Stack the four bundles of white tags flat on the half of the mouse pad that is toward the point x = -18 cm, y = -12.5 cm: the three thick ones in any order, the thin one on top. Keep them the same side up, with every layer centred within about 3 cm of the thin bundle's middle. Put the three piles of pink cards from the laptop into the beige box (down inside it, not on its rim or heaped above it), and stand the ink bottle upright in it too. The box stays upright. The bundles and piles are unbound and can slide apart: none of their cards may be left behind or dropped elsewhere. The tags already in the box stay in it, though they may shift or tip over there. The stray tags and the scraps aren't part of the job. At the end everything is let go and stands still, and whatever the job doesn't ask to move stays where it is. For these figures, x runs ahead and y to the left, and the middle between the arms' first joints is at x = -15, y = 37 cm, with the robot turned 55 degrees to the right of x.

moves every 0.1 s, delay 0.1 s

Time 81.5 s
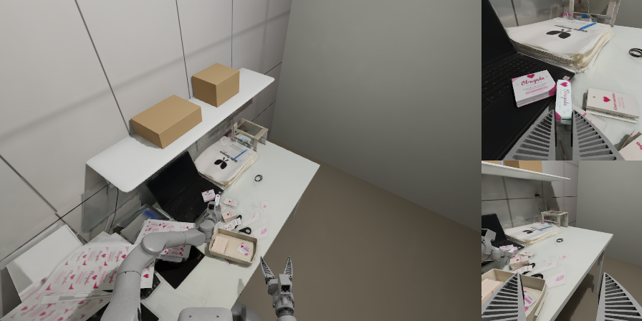C546 R549769356500533594600501500119e525722195 L471820460508556582600499491024e425710346

L486499500
L485499500
L483499500
L481498501
L481498501501497501490
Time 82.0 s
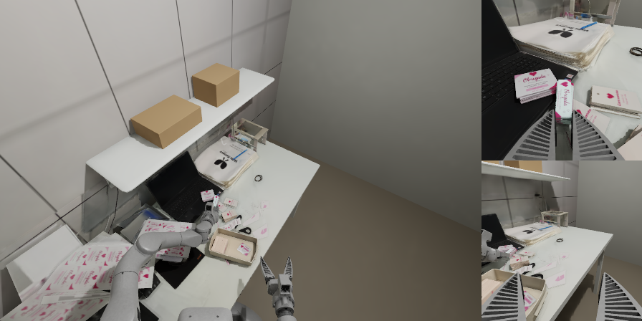C546 R549769356500533594600501500119e525722195 L468820458509556582600498490024e421709346

L480499501501497501490
L489499499
L493499500
L497499500
L501497500
